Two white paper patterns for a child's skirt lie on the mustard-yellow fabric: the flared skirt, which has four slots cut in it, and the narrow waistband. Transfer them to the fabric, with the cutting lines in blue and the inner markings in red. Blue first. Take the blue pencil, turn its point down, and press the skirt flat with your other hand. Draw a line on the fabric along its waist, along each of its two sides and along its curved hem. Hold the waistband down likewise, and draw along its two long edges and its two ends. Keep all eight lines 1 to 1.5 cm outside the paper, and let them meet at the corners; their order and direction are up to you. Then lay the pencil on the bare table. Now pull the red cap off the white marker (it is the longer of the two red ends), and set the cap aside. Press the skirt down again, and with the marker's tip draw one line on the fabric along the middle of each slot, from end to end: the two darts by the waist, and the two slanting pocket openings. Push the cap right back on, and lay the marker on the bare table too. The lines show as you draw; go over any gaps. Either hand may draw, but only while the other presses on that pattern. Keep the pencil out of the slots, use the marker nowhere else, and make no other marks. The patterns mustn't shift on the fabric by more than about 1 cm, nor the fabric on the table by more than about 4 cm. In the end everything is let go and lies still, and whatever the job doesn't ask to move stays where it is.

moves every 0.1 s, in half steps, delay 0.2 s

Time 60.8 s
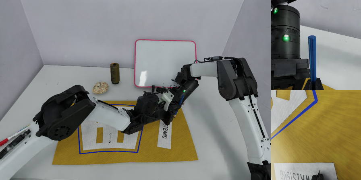C541 R543654387436565458532572561000 L555634379585517549550500413006

R508514497501498491500 L506488498
R508514497501496491500 L506488498
R508514499501498491500 L506490498
R508514499501498491500 L504492499
R508514499501498491500 L503496501
R508514499501498491500
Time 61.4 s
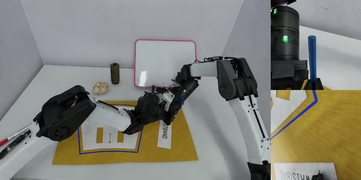C541 R543654387436565458532572561000 L555633379585516550551500414006

R508514497501498491500
R508514497501498491500
R508514497501498491500 L498504501
R508514497501498491500 L498504501
R508514497501498491500
R508514499501498491500
R508514499501498491500
R508514499501498491500 L494504506503500497495
R508514497501498491500 L489508510506498494495
R508514499501498491500 L491518510505498496495
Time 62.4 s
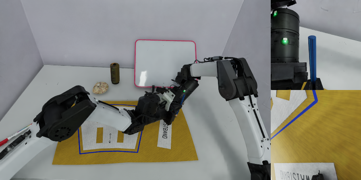C541 R543654387436565458532572561000 L556632379585515550551500414006

R508514497501498491500 L493528505
R508514497501498491500 L492546501500500506495
R508514499501498491500 L489556500495500510495
R508514499501498491500 L492546473492506513495
R508514497501498491500 L494536447490510514495
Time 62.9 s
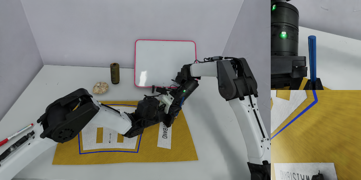C541 R543654387436565458532572561000 L556636379585513550551499414006

R508514499501498491500 L489532434491512516495
R508514497501498491500 L484530427490512519495
R508514499501498491500 L483530412488514519495
R508514497501496491500 L483530404488516519495
R508514497501496491500 L481530400490516520495
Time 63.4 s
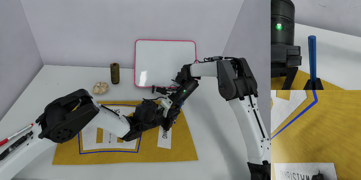C541 R543654387436565458532572561000 L554638375586514549550499413006

R508514497501498491500 L480530399490518520495
R508514499501498491500 L479530399490518520495
R508514497501498491500 L476530398490518520495
R508514499501498491500 L476530398490518520495
R508514499501498491500 L475530396490518520495
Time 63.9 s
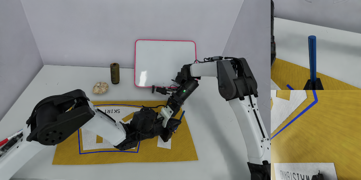C541 R543654387436565458532572562000 L552638360589518543544500410006

R508514499501498491500 L473530397490520520495
R508514499501498491500 L472528399492520518495
R508514499501498491500 L473530408492518518495
R508514497501498491500 L474530416492516518495
R508514499501498491500 L477530430492514518495
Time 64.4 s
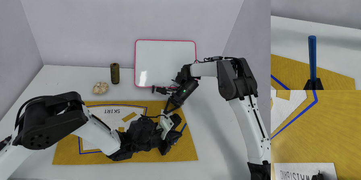C541 R543654387436565458532572562000 L550638344591522535536500407006

R508514499501498491500 L476528440492512518495
R508514499501498491500 L462532482494502519495
R508514499501498491500 L447534517495494521495
R508514497501498491500 L429534532495490523495
R508514499501498491500 L417532536495488523495
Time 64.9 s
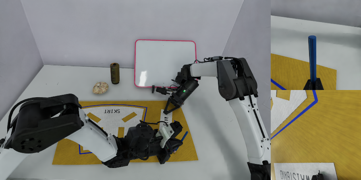C541 R543654387436565458532572562000 L549638337592524531532500405006

R508514499501498491500 L402532540495484523495
R508514499501498491500 L395532538494484524495
R508514497501498491500 L398532528494486524495
R508514499501498491500 L404532522495488521495
R508514497501498491500 L419532516494490519495
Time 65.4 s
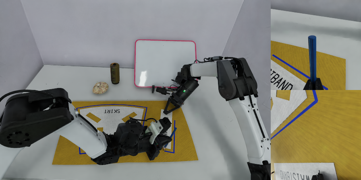C541 R543654387436565458532572562000 L538638341589527536537500407006

R508514497501498491500 L430532512496492518495
R508514499501498491500 L458530524497492516495
R508514499501498491500 L478532538497490516495
R508514499501498491500 L486536550497490516495
R508514499501498491500 L491540558495488517495
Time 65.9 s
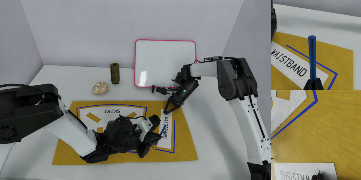C541 R543654387436565458532572562000 L530638344587529539541500409006

R508514499501498491500 L495540570497488514495
R508514499501498491500 L495540574497486514495
R508514497501498491500 L493540581498486511495
R508514499501498491500 L489538582498486511495
R508514499501498491500 L487538583497486510495
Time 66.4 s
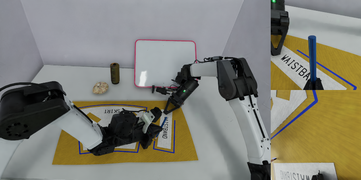C541 R543654387436565458532572562000 L533638356585528545547500412006

R508514497501498491500 L489538582497486510495
R508514499501498491500 L492538579497490510495
R508514499501498491500 L494538577497494510495
R508514499501498491500 L494538577497498510495
R508514499501498491500 L494536577499498509495
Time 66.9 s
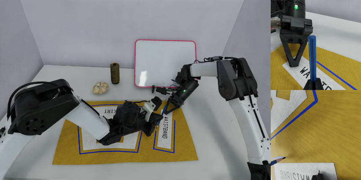C541 R543654387436565458532572562000 L535638371582524552554499416006

R508514499501498491500 L495532568499500509495
R508514497501498491500 L498526558498500507495
R508514499501498491500 L499514539500502506495
R508514499501498491500 L502502525501504502495
R508514499501498491500 L497472510504504499495
